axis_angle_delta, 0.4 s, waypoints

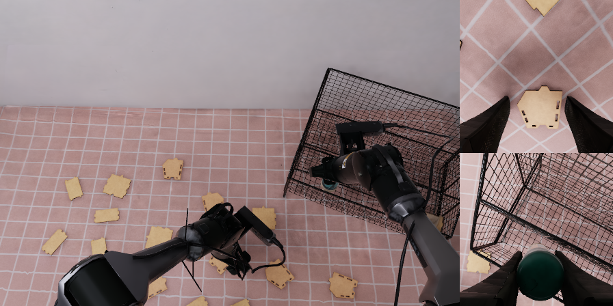R 394 -221 153, 37 4 -93, 10 -99 -1, 36. L 252 16 13, 2 1 -100, -71 -70 -2, 64. Camera 18 8 939, 47 0 -88, 0 -100 1

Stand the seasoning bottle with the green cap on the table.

right position: -5.6 0.7 6.5; rotation: 0.04 -0.26 0.97 7.4; gripper: 2.6
left position: 0.0 2.0 2.5; rotation: 0.04 0.36 0.93 3.5; gripper: 6.4
